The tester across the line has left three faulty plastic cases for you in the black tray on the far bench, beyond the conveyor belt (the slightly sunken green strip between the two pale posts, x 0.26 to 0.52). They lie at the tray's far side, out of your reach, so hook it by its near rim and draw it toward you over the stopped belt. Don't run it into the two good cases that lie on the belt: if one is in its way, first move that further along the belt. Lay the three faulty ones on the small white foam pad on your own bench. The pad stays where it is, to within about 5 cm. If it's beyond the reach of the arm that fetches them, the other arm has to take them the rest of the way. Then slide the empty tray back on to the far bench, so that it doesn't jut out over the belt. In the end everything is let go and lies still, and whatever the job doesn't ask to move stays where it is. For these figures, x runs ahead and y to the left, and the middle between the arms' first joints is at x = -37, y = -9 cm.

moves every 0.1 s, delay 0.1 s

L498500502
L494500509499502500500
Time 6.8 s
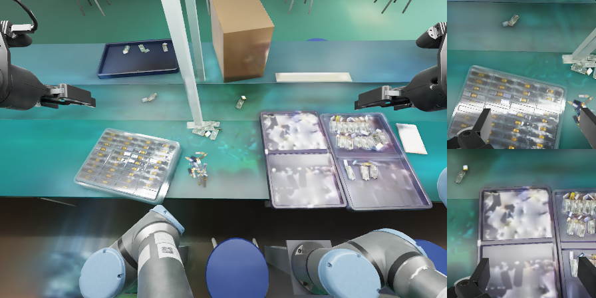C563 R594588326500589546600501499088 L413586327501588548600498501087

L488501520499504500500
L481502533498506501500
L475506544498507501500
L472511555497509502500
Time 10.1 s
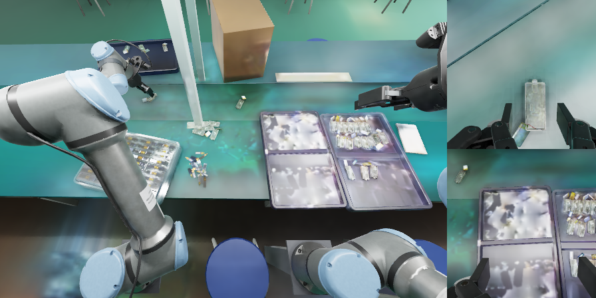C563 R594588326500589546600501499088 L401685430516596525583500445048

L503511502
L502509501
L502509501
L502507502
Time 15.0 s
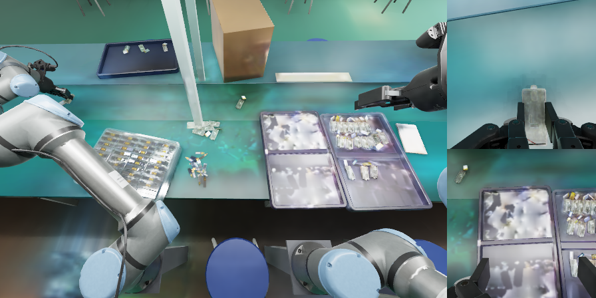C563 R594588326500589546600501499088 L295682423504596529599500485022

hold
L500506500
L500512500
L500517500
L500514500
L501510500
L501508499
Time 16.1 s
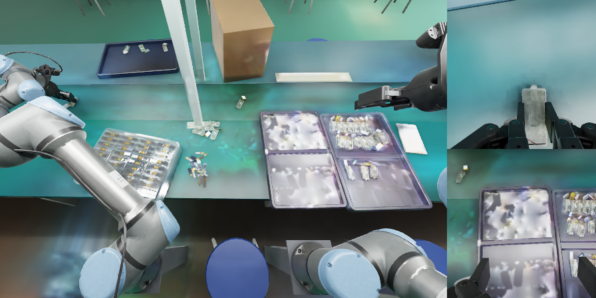C563 R594588326500589546600501499088 L295689423504596529599500485025

L500501500500500499515
L500500499500500500511
L500494499
L500488499
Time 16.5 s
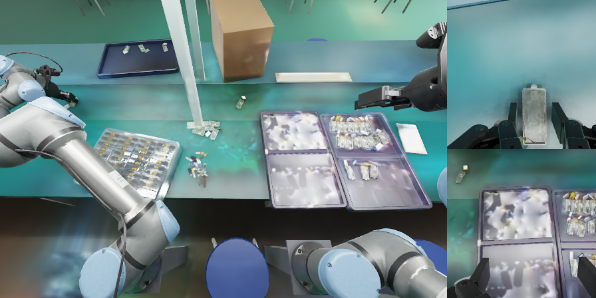C563 R594588326500589546600501499088 L295689423505596529599500485037

L500482500
L499480501
L499480501
L500479500
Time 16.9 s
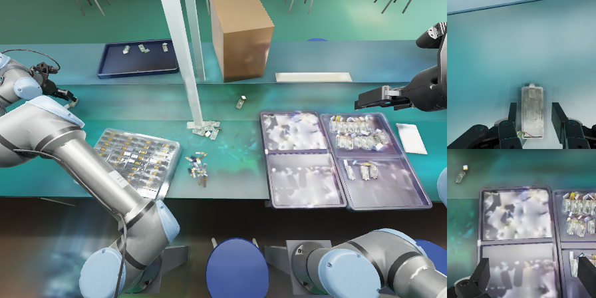C563 R594588326500589546600501499088 L295684423505596529599499485037

L500479500
L500484500
L499491501
L499495501
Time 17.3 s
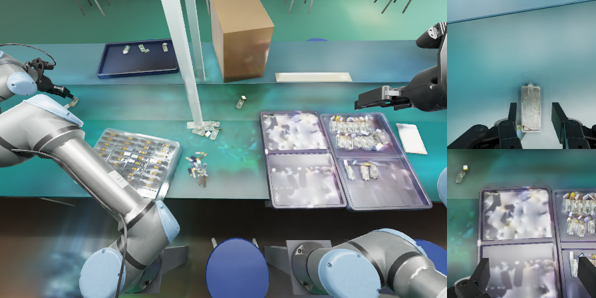C563 R594588326500589546600501499088 L295680422505596529599499485037

L499496501
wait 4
L505498504500502501500
L518498514500509504500
L537497529500519507500
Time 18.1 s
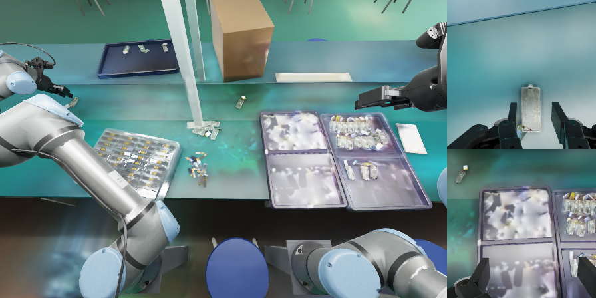C563 R594588326500589546600501499088 L296679424504596529598501482037

L557497543501529511500
L574496552501536513500
L588499556501540515500
L596496556501543516500
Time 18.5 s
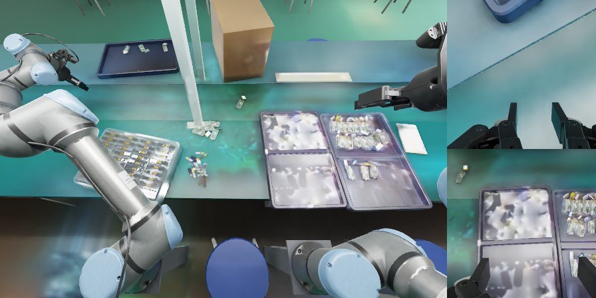C563 R594588326500589546600501499088 L321677441502596529581515444037

L601497554501544517500
L601496548501543516500
L596496541501539515500
L584497532501534513500
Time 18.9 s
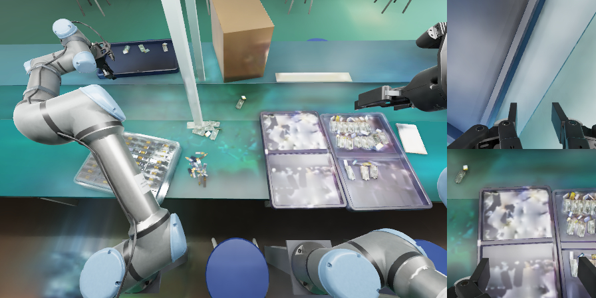C563 R594588326500589546600501499088 L356675459498595530537529412037

L566499524501526510500
L542500514501516506500
L519502506500507503500
L505502501
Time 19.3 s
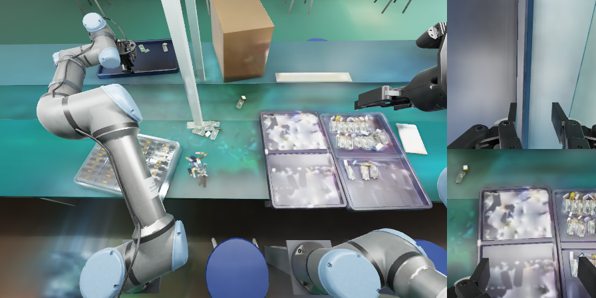C563 R594588326500589546600501499088 L374674466496595532511532406037

hold
L500502500
L500502500
L500502500
L501502499
L501502499
L500502500
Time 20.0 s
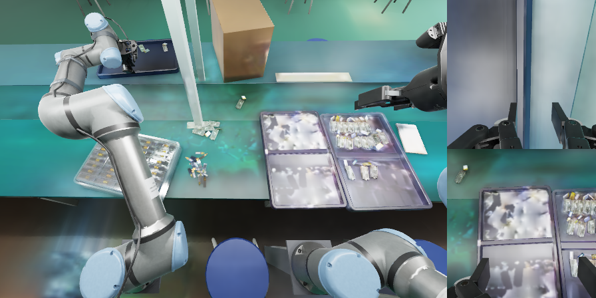C563 R594588326500589546600501499088 L374674466496595532511532406037

hold
hold
hold
hold
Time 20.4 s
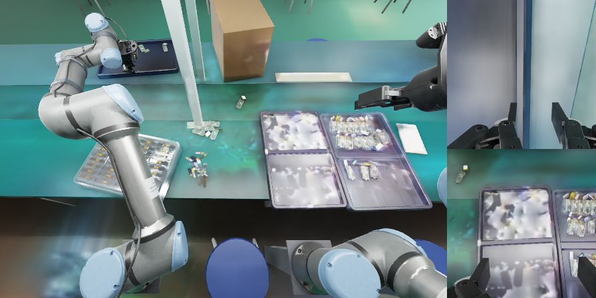C563 R594588326500589546600501499088 L374674466496595532511532406037

L500505503
L500510506
L500514509501501500500
L500514509
L500514509
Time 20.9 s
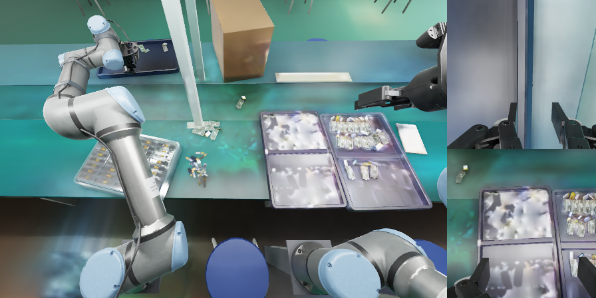C563 R594588326500589546600501499088 L374678468496595532510533406037

L500513510
L500514509500501500500
L500513509
L500511506
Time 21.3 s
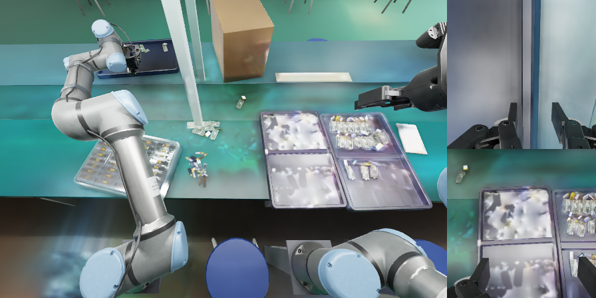C563 R594588326500589546600501499088 L374683471496594533509533406037

L500509504
L500506502
L500505503
L500501502
